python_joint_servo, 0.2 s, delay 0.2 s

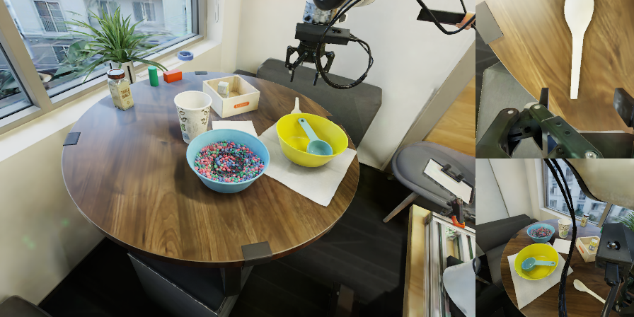R joints -19 22 -5 -91 1 111 45, 605 -261 80, -4 2 -100, 94 34 -3, 69. Camera 413 503 404, 34 -66 -67, -84 -53 9
arm.servo_j([-0.340, 0.377, -0.080, -1.580, 0.022, 1.931, 0.785])
arm.gripper.move(0.069)

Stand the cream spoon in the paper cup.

arm.servo_j([-0.338, 0.413, -0.089, -1.542, 0.043, 1.903, 0.762])
